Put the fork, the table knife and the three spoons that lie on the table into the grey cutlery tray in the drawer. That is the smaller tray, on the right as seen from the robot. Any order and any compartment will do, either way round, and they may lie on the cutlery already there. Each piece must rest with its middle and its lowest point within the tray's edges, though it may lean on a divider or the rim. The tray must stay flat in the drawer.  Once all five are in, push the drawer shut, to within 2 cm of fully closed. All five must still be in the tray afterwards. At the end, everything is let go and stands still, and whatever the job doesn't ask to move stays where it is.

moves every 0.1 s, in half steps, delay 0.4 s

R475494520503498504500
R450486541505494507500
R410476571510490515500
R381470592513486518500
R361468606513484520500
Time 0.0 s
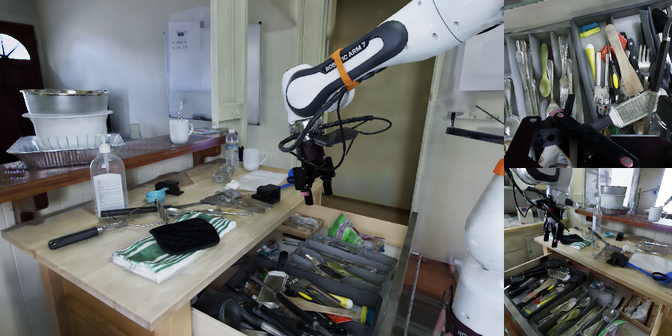C516 R545574438522596483430504429087e606468367

R350468612514482522500
R347468616512482522500
R345468616512480522500
R347468616510480523500
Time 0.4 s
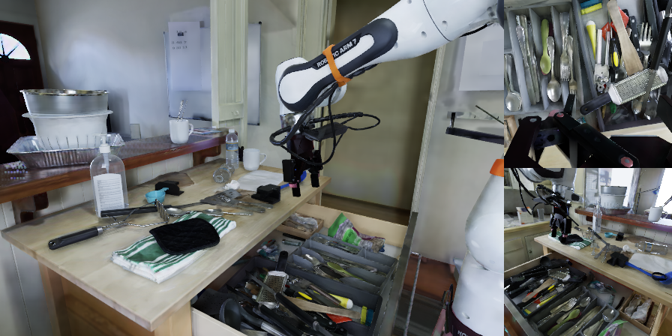C516 R532570449515598492433504426087e601469371

R347468616510482523500
R359470606508482523500
R370472598507484521500
R390478583507486517500
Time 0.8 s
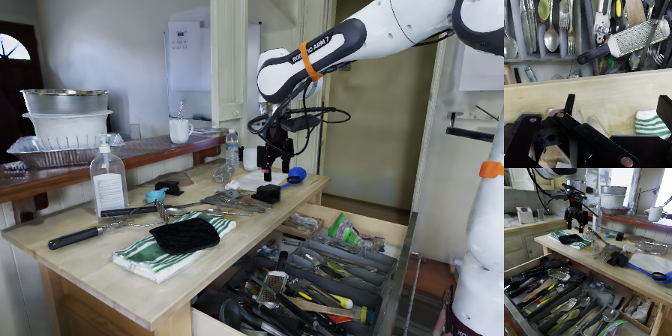C516 R512564465505600500439503421087e591471381

R406480570505488515500
R433486547504490512500
R456490529501492508500
R474492516501494506500
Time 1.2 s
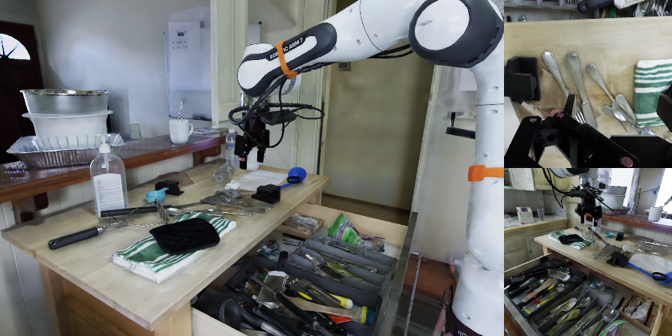C516 R497561477496600505444502417087e583475389

R483494509
R487494506
R488494504
R491496506
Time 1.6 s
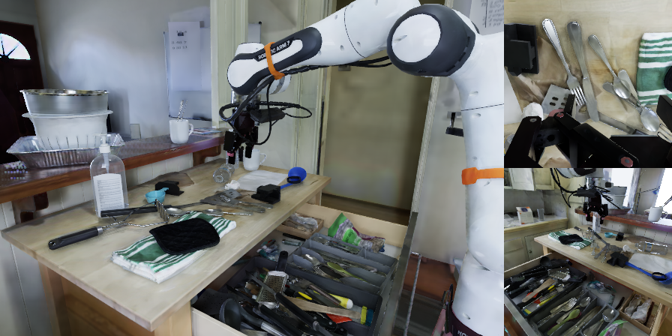C516 R488560484492599507446501416087e578479394

R495498505
R497500505
hold
hold
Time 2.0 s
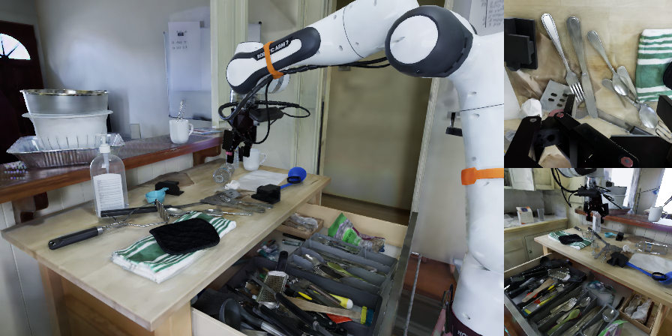C516 R487559484490599507448501415087e577479394

hold
hold
hold
R506520511500496498491
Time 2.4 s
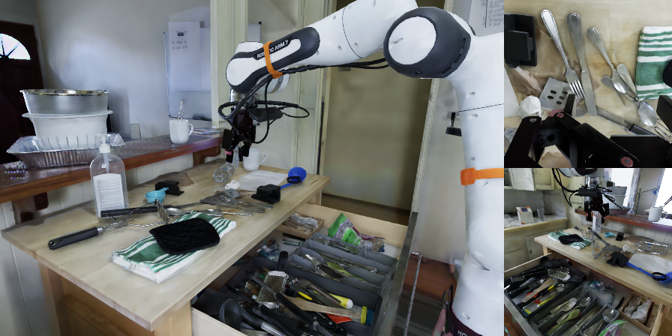C516 R487559485490599506448500414087e577480395

R510538525499490496491
R516572548499480494478
R519596566501472492485
R520610576501468492474
R519612578501468492484
R514600573501470492476
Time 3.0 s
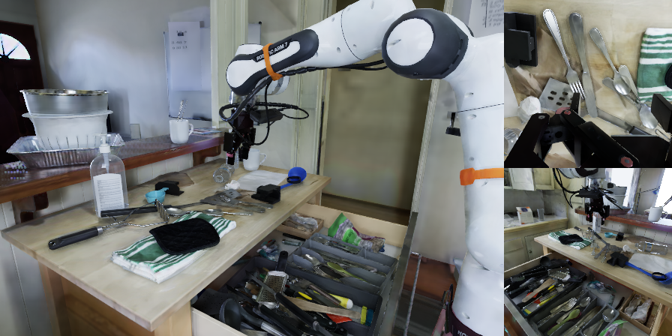C516 R487561486490599506451500413077e576481396

R511586565503472491483
R507566554503476493487
R503550544503480493494
R503528530503486495500
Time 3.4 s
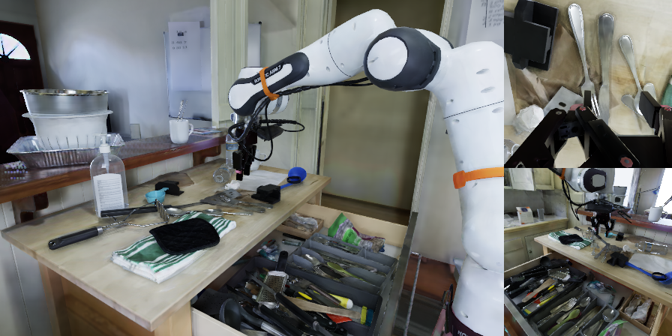C516 R491577496493600504464501407052e573486404

R501512518503492495500
R500500510503496495500
R501496506503496495500
R503496504503498495500
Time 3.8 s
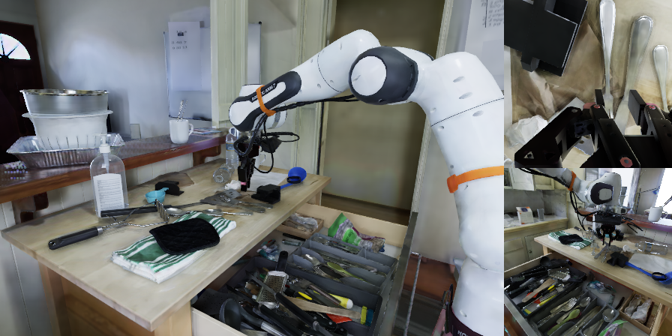C516 R493588503495600503475502403033e570493410

R504498501503498495500
R506500501
R504500499
hold
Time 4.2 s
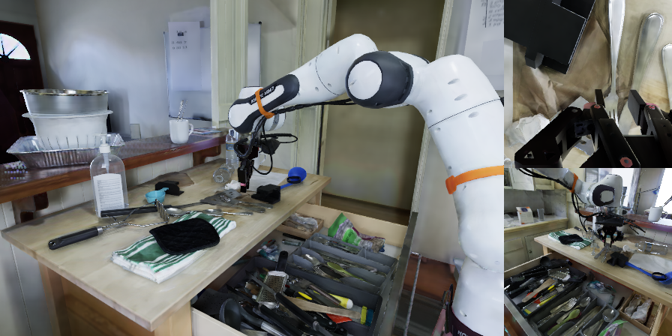C516 R492589505494600503477502403033e569494411

hold
hold
hold
hold
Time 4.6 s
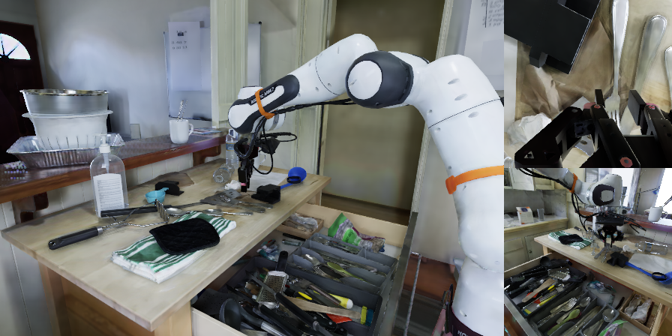C516 R493589506496600505478504402033e569494411

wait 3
R501516496
R501532496497500496500
R503548495495500497500
R503558495495500495500
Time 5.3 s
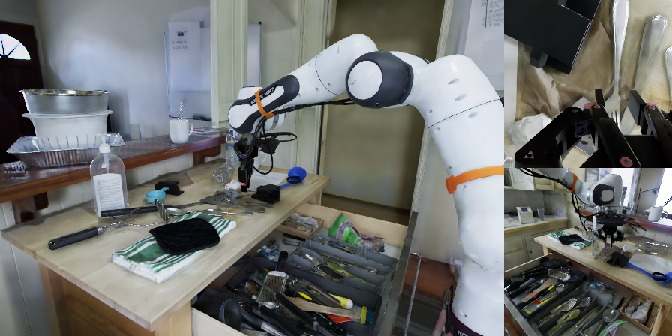C516 R493589506496600505478504403033e569494411

R503556495495500495500
R504550497
R500536500498500498500
R500526502
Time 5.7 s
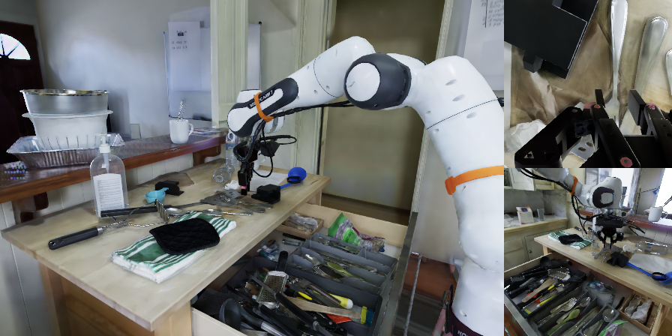C516 R493594504498600503478502403033e568496412

R499516504
R497510505500500500500
R497508505
R497506505
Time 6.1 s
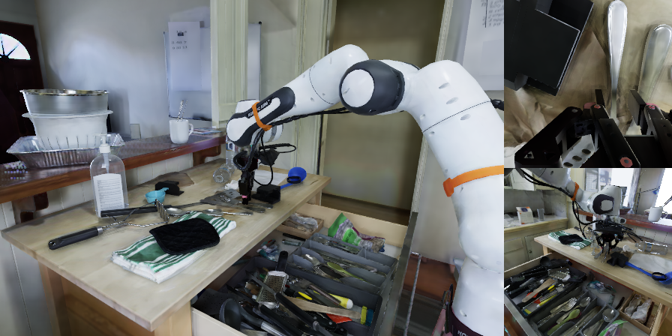C516 R494601503500600500478500403033e567498414

R495504507
R495504507
R495502507
R495502507
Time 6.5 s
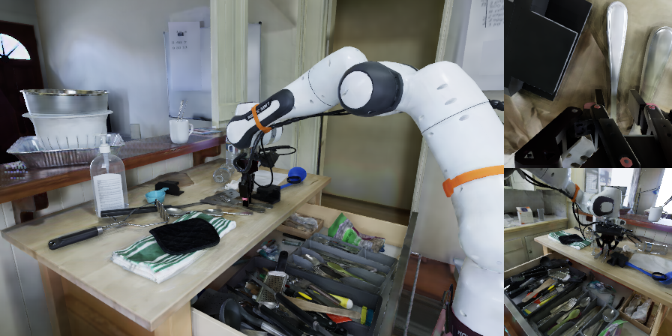C516 R495602503501600499478500403033e566499414

R495502505500500502466
R497502505500500502466
R498504502500500502469
R500504502500500500479
R500504500500500500488
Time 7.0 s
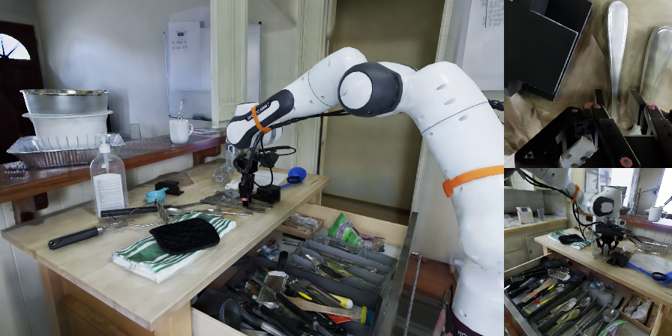C516 R495602503501600499478500403032e566499414

R500504500500500500491
R500504500500500500492
R500504500500500500492
hold
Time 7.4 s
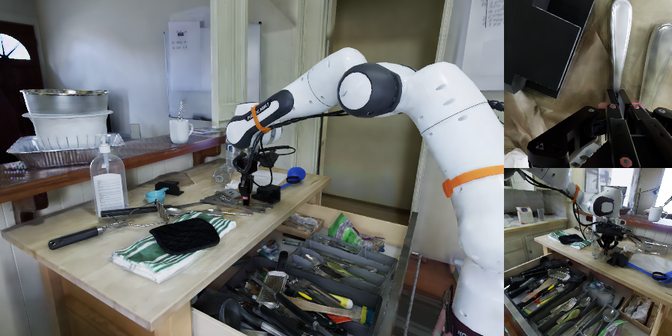C516 R494602503501600500478500403008e566499415

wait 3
R500496500
R500490500
R500468500
R500448500
R500414500
R504386497
R507398493
R510420488
R514450486
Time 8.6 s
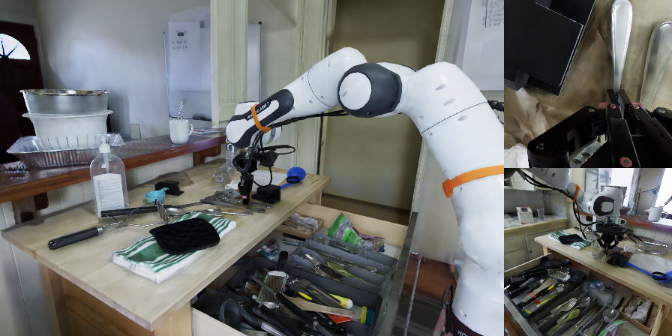C516 R494601504500600500478500403008e566499414

R514468484
R514474486
R514474486
R512474488
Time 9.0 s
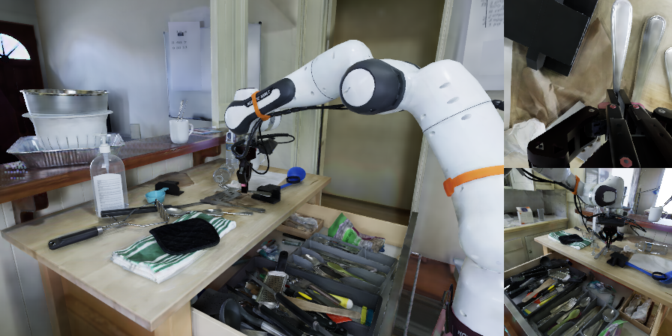C516 R492591505499600501478501403008e567498414

R509478490
R505486495
R504496497
R504504497
